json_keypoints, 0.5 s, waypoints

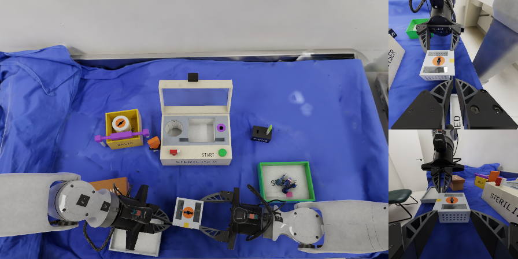R 190 -3 46, 16 95 -27, 99 -17 0, 60. L 166 95 55, -13 -69 -71, -99 17 2, 14. Camera 115 21 825, 37 0 -93, -1 -100 0
{"right": {"points": [170.0, -116.7, 79.3, 150.2, 3.8, 46.4, 229.0, -9.8, 46.4]}, "left": {"points": [181.8, 177.8, 139.7, 149.2, 97.4, 55.0, 182.6, 91.6, 54.5]}}

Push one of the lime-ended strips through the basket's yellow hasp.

{"right": {"points": [169.9, -116.8, 79.2, 170.2, 0.3, 46.3, 208.7, -6.3, 46.3]}, "left": {"points": [184.2, 180.8, 168.9, 117.7, 106.3, 84.0, 222.0, 88.9, 83.4]}}
